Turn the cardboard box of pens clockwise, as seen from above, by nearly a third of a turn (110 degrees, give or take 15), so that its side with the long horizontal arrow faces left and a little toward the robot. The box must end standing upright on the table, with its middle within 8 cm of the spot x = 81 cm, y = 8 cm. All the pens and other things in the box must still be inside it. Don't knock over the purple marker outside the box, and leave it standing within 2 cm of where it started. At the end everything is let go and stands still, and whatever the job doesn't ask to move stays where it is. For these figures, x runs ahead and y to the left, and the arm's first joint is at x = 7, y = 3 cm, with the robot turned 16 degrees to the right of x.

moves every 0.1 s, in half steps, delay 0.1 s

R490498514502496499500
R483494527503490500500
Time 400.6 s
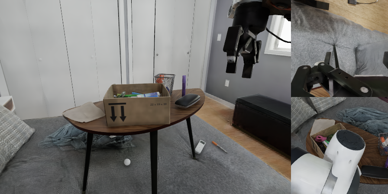C517 R559527359484596478423474441088e656452292

R464488553506482498492
R448482579509474499492
R428478608510466497486
R411476630512458496491
R402478644513454493486
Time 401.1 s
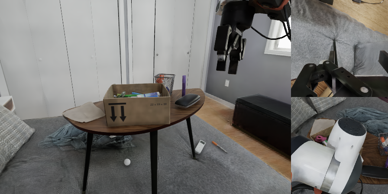C517 R552525370486597482433477429071e648449301

R394478650513452493492
R390482653513452493486
R389482654513452493492
R390482653513450493486
R394482650513450493492
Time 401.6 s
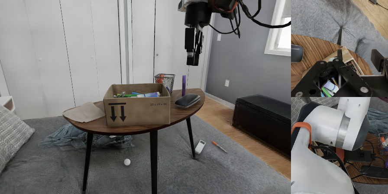C517 R536522393493599488454486412053e630445321

R397482648513450493486
R400482648513452493492
R407484638510454493492
R413486626510458493500
R423488609508464494500
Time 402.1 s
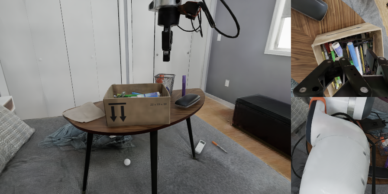C517 R519521418497600495481495402036e611451341

R433488595508470494500
R448488575507476495500
R460488561505480497500
R475488540504486495500
R486486525502492496500
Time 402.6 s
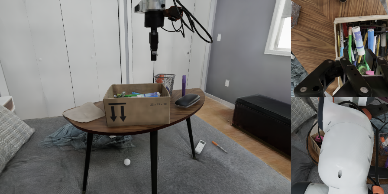C517 R509521432498600499497499400035e600460353

R492486513502494496500
R496486508
R499488506
R502490506
R501492504
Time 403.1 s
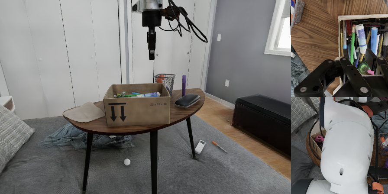C517 R508520434500600499500499400035e597463356

R501496504
hold
hold
hold
hold
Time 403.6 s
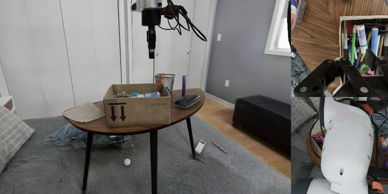C517 R507519435500600500501500400035e596464357

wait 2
R486506505
R471512511
R445536522
R423558533
R421590534500500500500
R427614535
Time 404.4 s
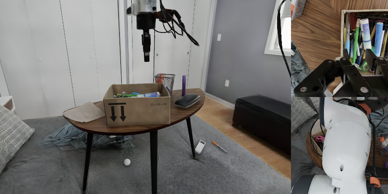C517 R501524437501600500502500400035e591469360

R445624530
R460622526502502503500
R474604519503504505500
R487588512503504505500
R493564505503504505500
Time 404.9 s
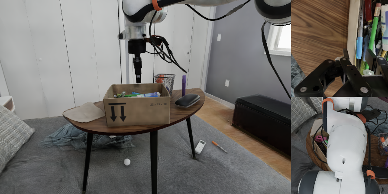C517 R493547441502600498504498400035e584480365

R498546501502504503500
R500528500502504503500
R501516502502504503500
R500506503503504505464
R500500503503504505464
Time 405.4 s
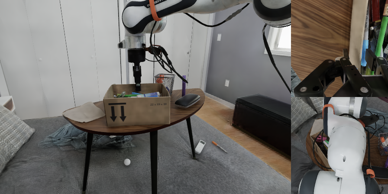C517 R492555441502600498504498400033e583481366

R501498502502504503469
R501498502502504503479
R501498502502504503489
R502498503502504503500
R502498503502504503500
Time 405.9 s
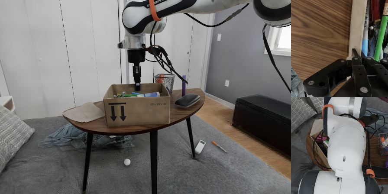C517 R492555441502600499505499400004e583481365

R502498503502504503500
R502498503502504503496
R502498503502504503496
R502498503
R502498503
R504498502
R504498502
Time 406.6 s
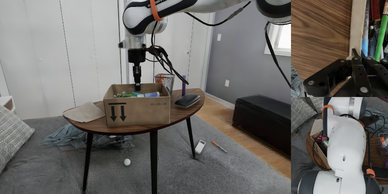C517 R492555441500600500503500400004e584480365

R504498502
hold
R503486500
R502474499
R500448497
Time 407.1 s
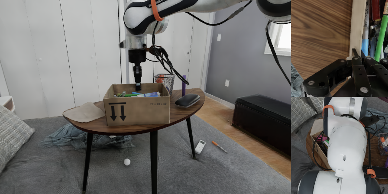C517 R492555441500600500502500400004e585479365

R498424497
R495414493
R494414492
R496434488
R496450484
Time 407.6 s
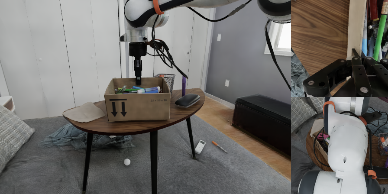C517 R493548443500600501501501400004e585479365

R496462484
R494466482
R494466482
R494466482
R491468484
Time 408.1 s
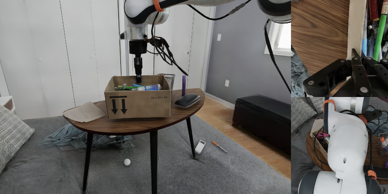C517 R493545443500600501501501400004e585479365

R491476487
R490484493
R492494499
R494502502
R498506504
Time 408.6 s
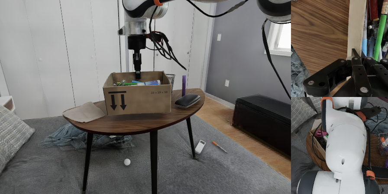C517 R493541441501600500502500400004e584479364

R500504503
hold
hold
R502496499
hold
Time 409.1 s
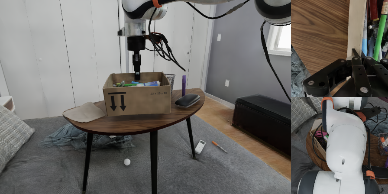C517 R492542441501600500503500400004e584480365

hold
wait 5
R507498500500508500496
R513498501500516500496
R524498503500532500496
R532500504502544499496
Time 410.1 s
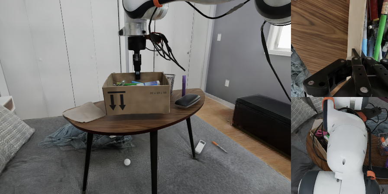C517 R493542442500600499500499400004e584480365

R546500502502558499496
R553500499503568500496
R560500494503576500496
R563498489503580500496
R565498481503580500496
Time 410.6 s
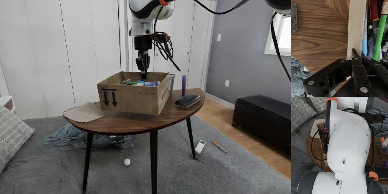C517 R500542443501600499464499407004e588474363

R561500476504580502496
R558500468504582502496
R556500465504582502496
R550500459504582502496
R546498457505580504496
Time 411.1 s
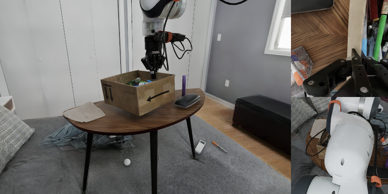C517 R512542440502600497421500439004e596464357

R540498456507580503496
R536496454507580503496
R529500455507580503496
R522502455508580504496
R514508458508582504496
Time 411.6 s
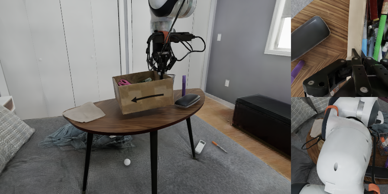C517 R519543433503600497402502479004e601458350

R508512460508582504496
R502518464508574504496
R496522471509564506496
R493524480509552506496
R491524487509542506496
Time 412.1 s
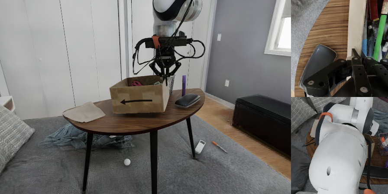C517 R521548425503600496404504527004e604454345

R492522496509528506496
R490522503509516506496
R495522506508510504496
R497526510508508504496
R497524510507508503496
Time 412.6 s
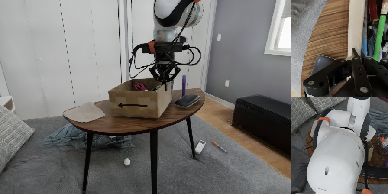C517 R520551423501600497407502536004e604454344

R497524510508506501496
R496522508508506501496
R496520508508506501496
R496518508508504501496
R494516509507504500496
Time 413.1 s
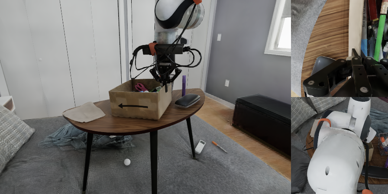C517 R521552423500600497407502537004e604454344

R494516509507504500496
R495514506507504500496
R495512506506502498496
R499506506
R499502506
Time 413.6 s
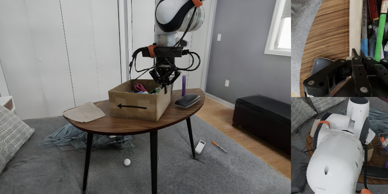C517 R520554424500600499408500539004e604454344

R501502504
R501502504
hold
hold
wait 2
R500500503500500500523
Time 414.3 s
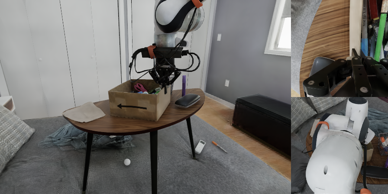C517 R520554424500600500408500539004e604454344

R500498503500500500523
R498494501498500501520
R503494498497500500510
R505476494
R506458491
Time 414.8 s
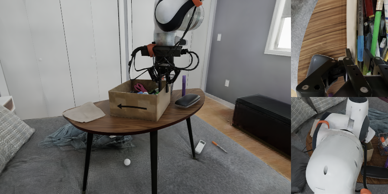C517 R519552425499600502408498539027e604454343

R507426483
R510400473495500496500
R506382461495500496509
R504376450495500496509
R504396443494500495506
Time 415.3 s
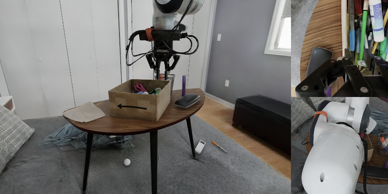C517 R517537425498600503408497538033e606452342

R502418442494500495500
R504450448493500493500
R505470455493500493500
R508488467493500493500
R511498475494500495500
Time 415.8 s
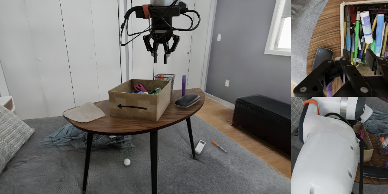C517 R515522418498600503408497538036e609451338

R515502480494500495500
R515504480494500495500
R515504480494500495500
R515504480494500495500
R513502483495500496500
R509500489
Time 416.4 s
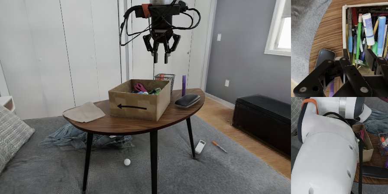C517 R516522417499600501408499539036e609451338

R507498493
R505500497
hold
hold
hold
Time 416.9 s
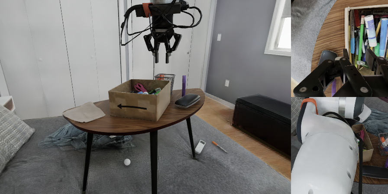C517 R517522416500600500408500539036e609450338

hold
hold
hold
hold
hold
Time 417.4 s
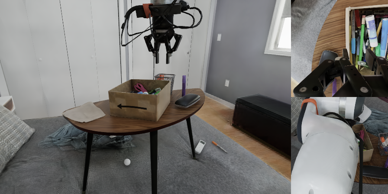C517 R517522416500600500408500539036e609450338

hold
hold
hold
hold
hold
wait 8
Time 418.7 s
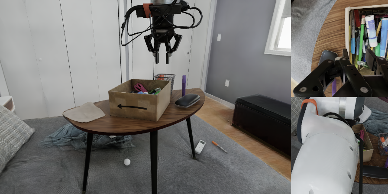C517 R517522416500600500408500539036e609450338

done
